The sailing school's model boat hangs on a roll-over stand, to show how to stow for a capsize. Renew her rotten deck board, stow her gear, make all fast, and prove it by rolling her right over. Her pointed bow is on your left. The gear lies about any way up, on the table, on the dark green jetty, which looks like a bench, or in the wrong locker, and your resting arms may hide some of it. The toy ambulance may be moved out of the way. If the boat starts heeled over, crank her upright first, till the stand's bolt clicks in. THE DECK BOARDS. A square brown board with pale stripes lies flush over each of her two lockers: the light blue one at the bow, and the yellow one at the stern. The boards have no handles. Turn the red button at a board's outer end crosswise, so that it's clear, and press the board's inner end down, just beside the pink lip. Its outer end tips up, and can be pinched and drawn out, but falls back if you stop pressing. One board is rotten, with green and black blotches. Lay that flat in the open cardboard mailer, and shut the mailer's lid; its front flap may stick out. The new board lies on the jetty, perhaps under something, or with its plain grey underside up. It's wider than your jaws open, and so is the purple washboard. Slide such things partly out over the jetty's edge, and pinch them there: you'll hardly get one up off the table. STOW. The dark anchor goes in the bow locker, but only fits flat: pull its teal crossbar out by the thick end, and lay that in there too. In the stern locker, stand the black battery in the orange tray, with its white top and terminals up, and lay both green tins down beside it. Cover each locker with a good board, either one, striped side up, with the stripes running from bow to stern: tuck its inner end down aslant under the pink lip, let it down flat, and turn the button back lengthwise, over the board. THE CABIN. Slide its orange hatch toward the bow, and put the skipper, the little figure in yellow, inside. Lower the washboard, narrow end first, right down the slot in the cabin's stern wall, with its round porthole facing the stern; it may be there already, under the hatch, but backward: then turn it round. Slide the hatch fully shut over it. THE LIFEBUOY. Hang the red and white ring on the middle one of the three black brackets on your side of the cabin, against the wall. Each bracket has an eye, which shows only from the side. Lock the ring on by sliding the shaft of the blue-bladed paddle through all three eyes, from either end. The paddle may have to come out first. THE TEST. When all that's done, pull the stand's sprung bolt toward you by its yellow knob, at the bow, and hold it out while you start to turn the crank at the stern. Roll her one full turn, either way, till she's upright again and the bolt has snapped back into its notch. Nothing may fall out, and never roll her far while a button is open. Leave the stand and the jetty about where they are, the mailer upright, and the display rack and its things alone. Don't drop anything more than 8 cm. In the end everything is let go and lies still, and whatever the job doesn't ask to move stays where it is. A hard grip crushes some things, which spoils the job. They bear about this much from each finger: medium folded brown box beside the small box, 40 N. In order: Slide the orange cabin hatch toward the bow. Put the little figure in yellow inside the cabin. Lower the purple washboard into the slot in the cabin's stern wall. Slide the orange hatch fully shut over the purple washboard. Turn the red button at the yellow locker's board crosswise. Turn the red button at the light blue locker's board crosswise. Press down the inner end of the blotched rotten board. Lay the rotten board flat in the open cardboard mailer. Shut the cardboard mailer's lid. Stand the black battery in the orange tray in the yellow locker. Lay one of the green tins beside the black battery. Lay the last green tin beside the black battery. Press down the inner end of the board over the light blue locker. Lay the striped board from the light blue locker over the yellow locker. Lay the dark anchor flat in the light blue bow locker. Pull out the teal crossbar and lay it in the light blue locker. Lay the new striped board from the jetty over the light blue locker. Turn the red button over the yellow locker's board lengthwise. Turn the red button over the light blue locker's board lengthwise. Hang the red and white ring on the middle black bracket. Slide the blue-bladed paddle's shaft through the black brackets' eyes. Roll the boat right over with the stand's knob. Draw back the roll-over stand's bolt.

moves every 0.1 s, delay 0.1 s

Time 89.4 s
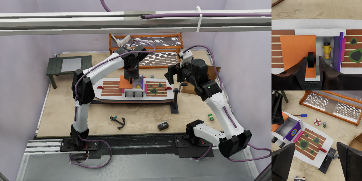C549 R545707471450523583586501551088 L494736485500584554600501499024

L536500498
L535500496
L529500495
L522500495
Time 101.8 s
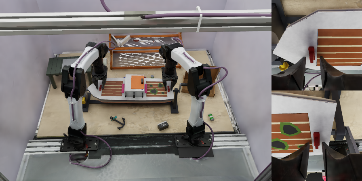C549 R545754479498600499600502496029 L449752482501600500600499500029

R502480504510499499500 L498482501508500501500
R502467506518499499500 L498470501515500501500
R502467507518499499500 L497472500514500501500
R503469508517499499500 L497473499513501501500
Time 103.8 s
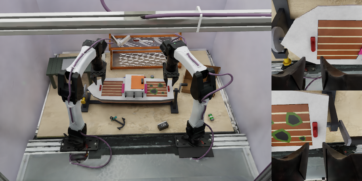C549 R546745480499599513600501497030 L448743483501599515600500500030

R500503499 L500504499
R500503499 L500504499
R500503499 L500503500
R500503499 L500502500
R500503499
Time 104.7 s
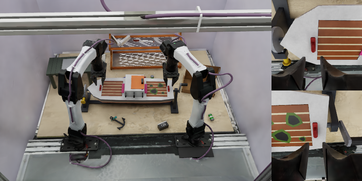C549 R546745480500599513600501497030 L448744483500599513600500500030

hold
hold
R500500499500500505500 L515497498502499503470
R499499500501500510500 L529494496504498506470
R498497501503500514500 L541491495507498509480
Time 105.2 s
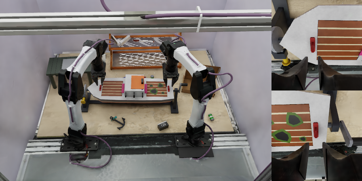C549 R546746480498599511600502497030 L450745482499599513600501500010

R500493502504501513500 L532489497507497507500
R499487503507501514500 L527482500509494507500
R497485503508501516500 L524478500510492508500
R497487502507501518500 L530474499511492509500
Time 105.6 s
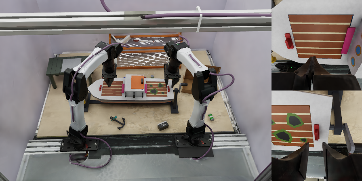C549 R546747480488599511599513496030 L463743480494598518600507498000

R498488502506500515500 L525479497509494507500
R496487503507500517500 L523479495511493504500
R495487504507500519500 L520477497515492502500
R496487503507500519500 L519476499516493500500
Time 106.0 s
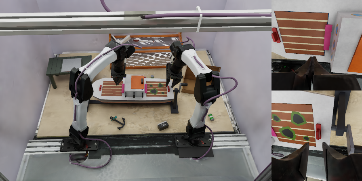C549 R546747480475596513596526494030 L474739479489596526599511502000

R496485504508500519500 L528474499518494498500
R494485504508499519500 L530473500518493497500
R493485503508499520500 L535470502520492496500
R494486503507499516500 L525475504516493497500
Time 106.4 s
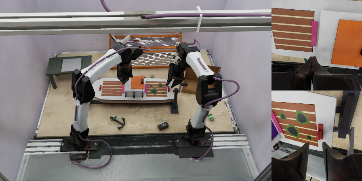C549 R546746480461590516591541493030 L484734477491592539600508506000

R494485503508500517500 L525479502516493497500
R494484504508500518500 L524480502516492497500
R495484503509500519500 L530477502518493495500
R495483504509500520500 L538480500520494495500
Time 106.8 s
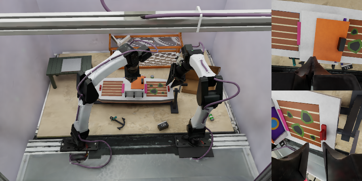C549 R545746480449584519584553492030 L495730476493586550599503510000

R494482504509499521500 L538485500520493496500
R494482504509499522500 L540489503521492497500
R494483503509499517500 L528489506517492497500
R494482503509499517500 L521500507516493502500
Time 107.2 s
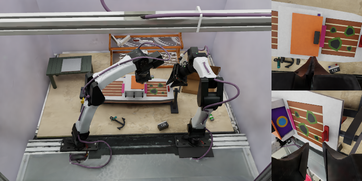C549 R545745481436574522574566491030 L509729473495579561599498511000

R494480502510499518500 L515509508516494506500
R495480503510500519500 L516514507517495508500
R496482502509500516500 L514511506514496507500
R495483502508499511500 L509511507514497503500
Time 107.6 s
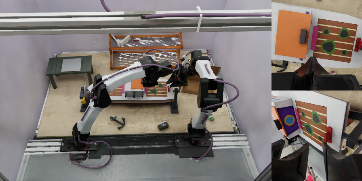C549 R545744481428564525565576492030 L516735472489572568599503514000

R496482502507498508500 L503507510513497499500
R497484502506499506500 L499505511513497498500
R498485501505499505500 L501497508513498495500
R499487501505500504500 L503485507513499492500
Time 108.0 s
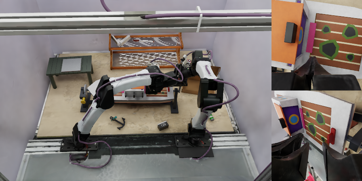C549 R544743482424560526561579495030 L517747472482568571598510515000

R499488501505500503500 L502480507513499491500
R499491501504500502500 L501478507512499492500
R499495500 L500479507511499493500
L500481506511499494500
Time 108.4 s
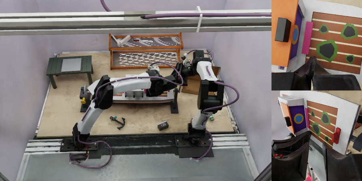C549 R543740482422556528558581499030 L518750473484566574599507515000

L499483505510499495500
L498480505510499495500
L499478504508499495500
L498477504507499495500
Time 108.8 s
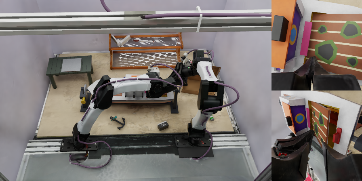C549 R543739482422556528558582499030 L519752473485563576599505515000

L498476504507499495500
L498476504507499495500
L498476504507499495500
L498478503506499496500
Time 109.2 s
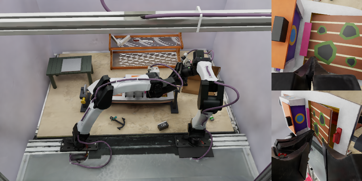C549 R543739482422556528558582499030 L519751473486562577599504515000

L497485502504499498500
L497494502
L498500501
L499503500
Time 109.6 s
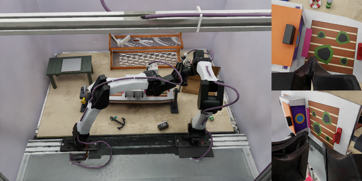C549 R543739482422556528558582499030 L519745474488559580599499516000

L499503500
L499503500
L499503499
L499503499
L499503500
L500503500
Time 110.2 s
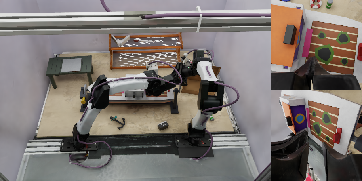C549 R543739482422556528558582499030 L518745474487559580599499516000

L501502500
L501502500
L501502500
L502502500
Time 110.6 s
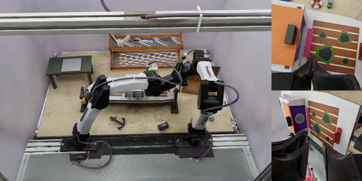C549 R543740482422556528558582499030 L518745474487559580599500516000

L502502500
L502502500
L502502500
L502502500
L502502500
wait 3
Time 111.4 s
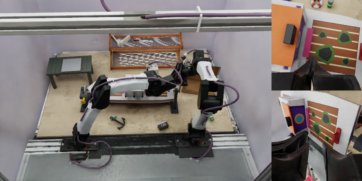C549 R543740482422556528558581499030 L518746474487559580599501516000

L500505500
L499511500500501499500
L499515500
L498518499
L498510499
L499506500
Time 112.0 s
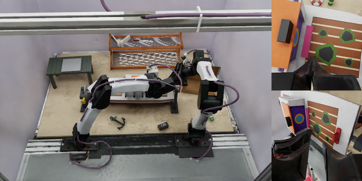C549 R543740482422556528558581499030 L518750474486559580599501516000

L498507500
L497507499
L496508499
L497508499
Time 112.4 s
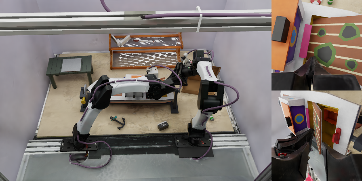C549 R543740482422556528558581499030 L519752474487559580599500516000

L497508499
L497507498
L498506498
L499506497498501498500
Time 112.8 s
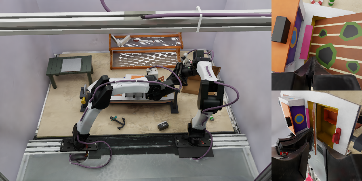C549 R543740482422556528558581499030 L518753475486557581599501516000

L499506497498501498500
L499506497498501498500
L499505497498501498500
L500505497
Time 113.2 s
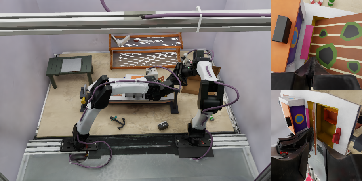C549 R543740482422556528558581499030 L518753475487556581599499516000

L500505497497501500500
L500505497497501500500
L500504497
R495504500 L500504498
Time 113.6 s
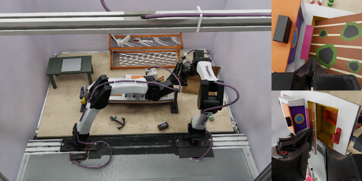C549 R543740482422556528558581499030 L518753475488556582599499516000

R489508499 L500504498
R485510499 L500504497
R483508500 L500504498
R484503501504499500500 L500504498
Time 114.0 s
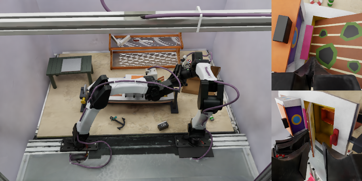C549 R542743481422557527558581495030 L518753475488556582599498516000

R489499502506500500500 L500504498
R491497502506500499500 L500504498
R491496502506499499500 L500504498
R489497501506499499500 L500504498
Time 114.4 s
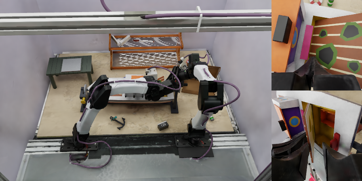C549 R539746481422557527558581494030 L518753475488556582599499516000

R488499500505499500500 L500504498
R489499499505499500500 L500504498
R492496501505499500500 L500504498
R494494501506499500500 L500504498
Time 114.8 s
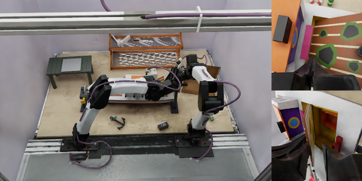C549 R537747481422557527558581494030 L518753475488556582599499516000

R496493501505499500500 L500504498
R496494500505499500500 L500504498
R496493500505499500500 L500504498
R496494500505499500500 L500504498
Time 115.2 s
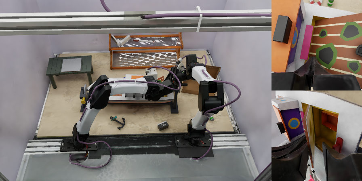C549 R536747481422557527558581495030 L518753475488556582599499516000

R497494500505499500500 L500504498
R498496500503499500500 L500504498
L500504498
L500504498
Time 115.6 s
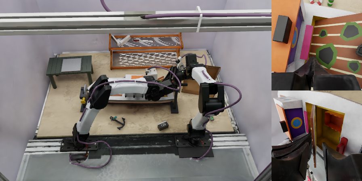C549 R536746481422555529558582499030 L518753475488556582599499516000

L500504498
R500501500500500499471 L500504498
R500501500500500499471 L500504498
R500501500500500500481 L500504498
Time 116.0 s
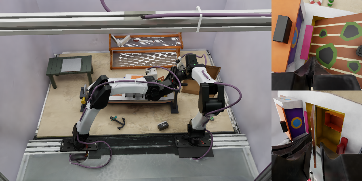C549 R535746481422556529558582499013 L518753475488556582599499516000

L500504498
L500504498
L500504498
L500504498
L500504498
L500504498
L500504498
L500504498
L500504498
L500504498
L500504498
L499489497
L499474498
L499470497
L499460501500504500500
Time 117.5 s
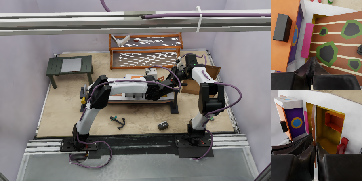C549 R535746481422555529558582499005 L518752473489560579599499515000

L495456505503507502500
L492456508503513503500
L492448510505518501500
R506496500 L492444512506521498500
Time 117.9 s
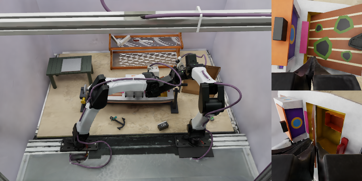C549 R535746481422555529558582499005 L519748472495564576600501505000

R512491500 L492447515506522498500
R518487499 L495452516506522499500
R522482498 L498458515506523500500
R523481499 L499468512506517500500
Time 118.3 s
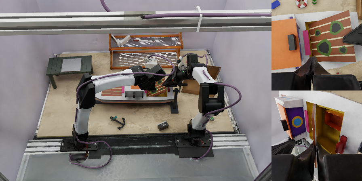C549 R537744481422555529557582499005 L517737473514565575599499483000

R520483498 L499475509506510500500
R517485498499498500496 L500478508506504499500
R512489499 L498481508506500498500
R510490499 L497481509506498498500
